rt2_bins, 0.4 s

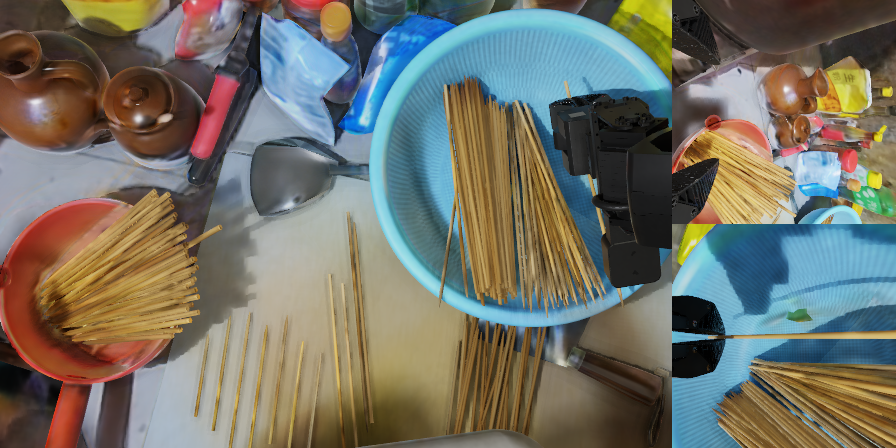R 557 -182 129, 56 5 -83, -27 95 -12, 3. L 265 451 210, 74 -29 -60, -36 -93 1, 92. Camera 152 30 1093, 24 3 -97, 12 -99 0

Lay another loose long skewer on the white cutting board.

0 119 128 133 128 127 127 255 128 128 128 128 128 128 0
